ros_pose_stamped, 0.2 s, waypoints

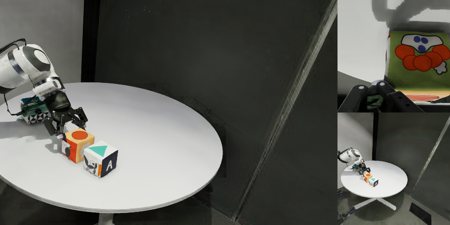R 553 80 56, 1 -71 -71, 100 1 0, 70. Camera 97 -468 534, 82 40 -42, 51 -83 20
pose: {position: {x: 0.5527, y: 0.0804, z: 0.0565}, orientation: {x: 0.648, y: 0.658, z: -0.269, w: 0.272}}
gripper: {position: 0.0696}

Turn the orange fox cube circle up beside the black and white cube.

pose: {position: {x: 0.5519, y: 0.0813, z: 0.0568}, orientation: {x: 0.649, y: 0.658, z: -0.269, w: 0.272}}
gripper: {position: 0.0352}
